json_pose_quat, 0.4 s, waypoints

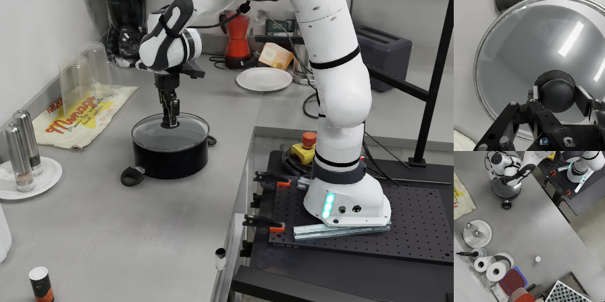R 501 -253 155, -2 1 -100, -56 83 2, 47. Camera 91 1143 947, 14 -84 -53, -99 -16 0
{"arm": {"position": [0.501, -0.253, 0.155], "rotation": [0.007, 0.295, -0.956, -0.010], "gripper": 0.047}}

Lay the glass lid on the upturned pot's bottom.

{"arm": {"position": [0.505, -0.258, 0.144], "rotation": [0.000, 0.296, -0.955, 0.002], "gripper": 0.008}}
